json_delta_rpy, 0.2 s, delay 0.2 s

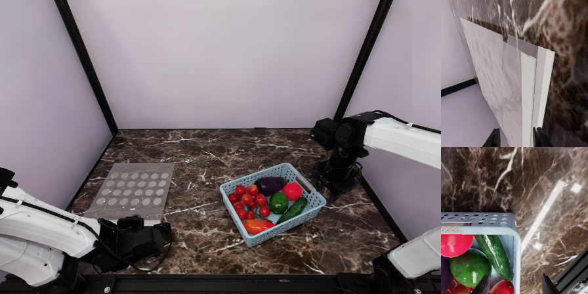R 216 -301 137, -1 0 -100, -92 -40 0, 45. L 188 286 34, 84 17 -52, -53 3 -85, 27. Camera -180 8 658, 77 1 -64, 0 -100 -1

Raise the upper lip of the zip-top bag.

{"right": {"grip": 0.47}, "left": {"position": {"x": -0.4, "y": -0.4, "z": -0.2}}}
